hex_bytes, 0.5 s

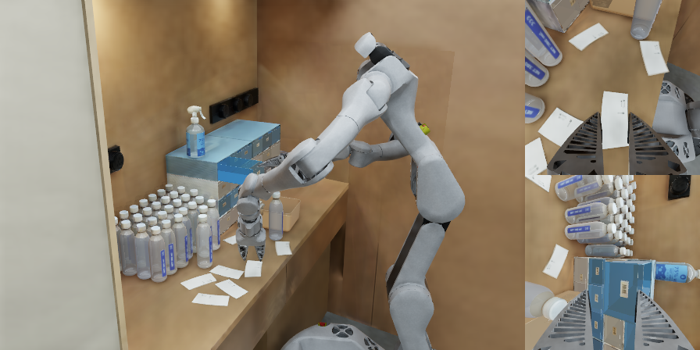R 12 713 1951, -84 43 33, -41 -90 15, 78. L -36 935 1698, 3 88 47, 100 0 -6, 47. Camera 991, 0 34 94, 100 0 0

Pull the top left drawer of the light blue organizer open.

7B38CC6DB84181D87E5D491F8278EF7E080584B6FE
